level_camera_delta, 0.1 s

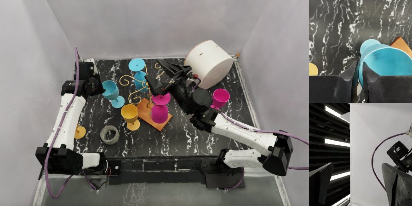R -12 488 426, -55 -32 77, -50 87 0, 87. L -283 711 504, -5 74 67, 98 -11 19, 5. Camera 959, -3 86 51, 100 3 0

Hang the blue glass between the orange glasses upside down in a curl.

R500492500499500505501 L501451495511500490495
